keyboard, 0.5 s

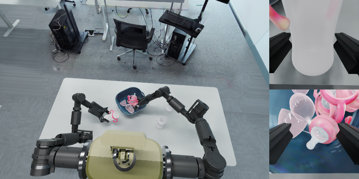R 23 1215 599, -45 88 17, 57 14 81, 67. L -215 1221 478, 62 76 -16, -14 -10 -99, 63. Camera 1289, 0 85 53, 100 -1 0

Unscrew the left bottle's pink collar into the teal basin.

R> d5 r11 s1 L> x41
